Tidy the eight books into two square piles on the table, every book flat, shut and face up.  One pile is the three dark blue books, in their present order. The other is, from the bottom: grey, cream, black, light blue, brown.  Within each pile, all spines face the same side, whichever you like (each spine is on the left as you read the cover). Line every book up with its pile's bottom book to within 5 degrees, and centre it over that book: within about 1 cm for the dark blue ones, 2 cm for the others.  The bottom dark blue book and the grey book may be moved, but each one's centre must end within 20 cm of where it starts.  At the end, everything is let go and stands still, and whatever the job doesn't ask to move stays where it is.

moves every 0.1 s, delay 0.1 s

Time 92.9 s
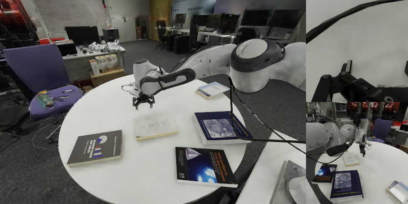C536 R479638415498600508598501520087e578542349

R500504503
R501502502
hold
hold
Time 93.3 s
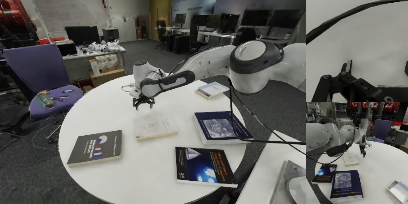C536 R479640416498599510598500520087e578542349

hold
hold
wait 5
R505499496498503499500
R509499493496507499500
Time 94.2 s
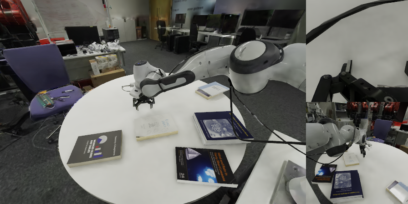C536 R479640416498599510598500519087e578542349

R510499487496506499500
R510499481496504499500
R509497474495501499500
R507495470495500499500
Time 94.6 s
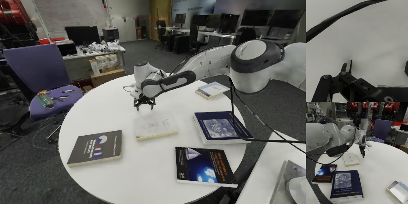C536 R480641415498600508599500513087e579542350

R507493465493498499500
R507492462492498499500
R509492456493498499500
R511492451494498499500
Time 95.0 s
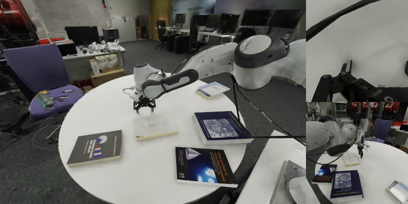C536 R481642407499600504599500514087e582539351

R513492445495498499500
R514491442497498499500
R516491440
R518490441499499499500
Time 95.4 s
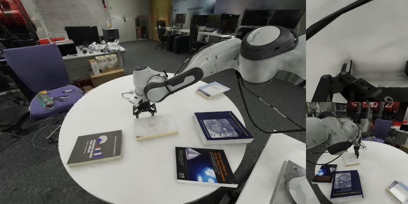C536 R481642393499600500599501515087e586533353

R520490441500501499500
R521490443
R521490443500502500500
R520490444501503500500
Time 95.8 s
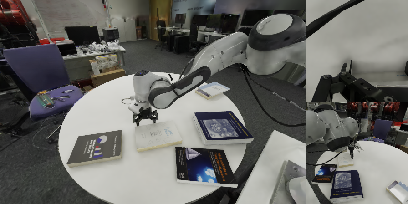C536 R484642379500600499599501514087e590528354

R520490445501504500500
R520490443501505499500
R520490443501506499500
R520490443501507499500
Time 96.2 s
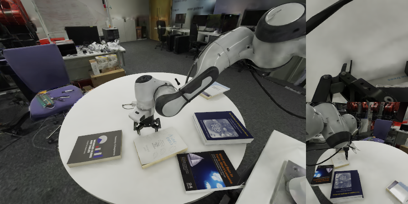C536 R487642362499600499600501508087e592521354

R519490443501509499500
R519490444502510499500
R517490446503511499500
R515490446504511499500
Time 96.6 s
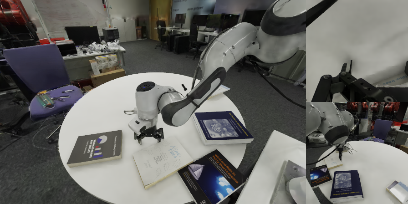C536 R490641346499600499600501498087e592516353

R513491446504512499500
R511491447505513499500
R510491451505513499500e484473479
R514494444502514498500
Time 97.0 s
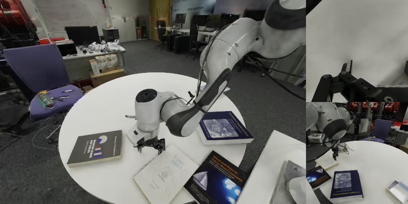C536 R490640334498600503599503486087e589512350

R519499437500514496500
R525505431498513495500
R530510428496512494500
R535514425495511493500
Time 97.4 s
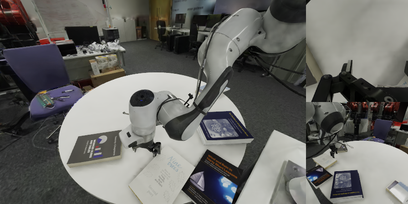C536 R484635330494599510596508475086e585507346

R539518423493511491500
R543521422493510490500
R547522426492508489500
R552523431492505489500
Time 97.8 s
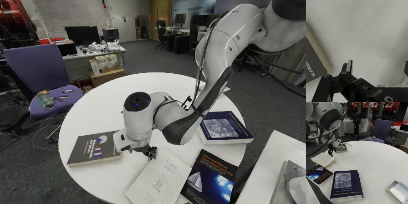C536 R480632326492599512594512468086e582506343

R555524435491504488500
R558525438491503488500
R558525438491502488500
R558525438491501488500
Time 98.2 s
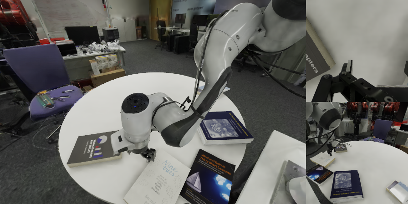C536 R478632324491599513593513465086e581506342

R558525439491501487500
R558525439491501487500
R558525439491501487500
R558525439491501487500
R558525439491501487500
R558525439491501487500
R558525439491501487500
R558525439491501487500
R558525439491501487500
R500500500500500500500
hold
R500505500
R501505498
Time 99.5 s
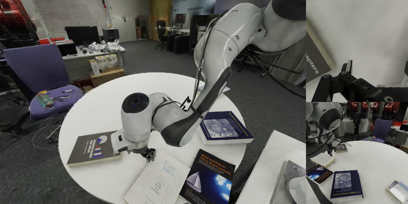C536 R478632325491599513592513464087e581506342

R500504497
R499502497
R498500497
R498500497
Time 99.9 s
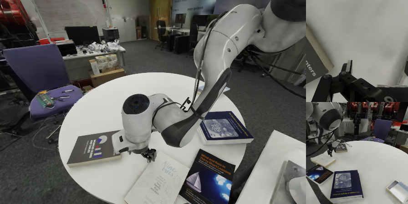C536 R479633325491599513592513464087e581506342

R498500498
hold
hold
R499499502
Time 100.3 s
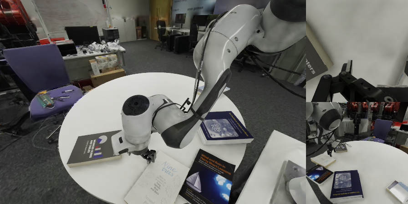C536 R479633324491599512593513465087e580506342

R499498502
R505482493500494500500
R511466484499488499500
R524465468498477498500
R537469456497468496500
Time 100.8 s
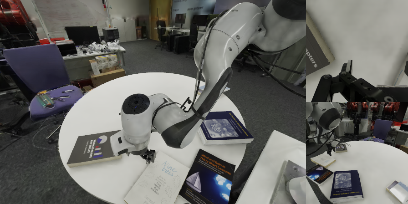C536 R478630321489599511594514470087e581505341

R548481449497463494500
R552489445497460494500
R552493444497459494500
R550494444497459494500
